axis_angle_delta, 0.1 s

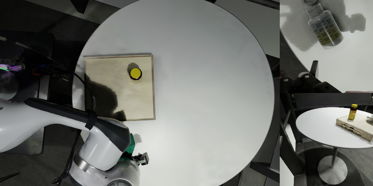R 635 -265 163, -1 0 -100, 92 39 0, 88. Camera 666 -72 996, -1 7 -100, 100 7 0

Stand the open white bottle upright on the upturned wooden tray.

position: -0.2 0.2 -0.3; rotation: -0.58 -0.44 0.68 0.8; gripper: 8.8
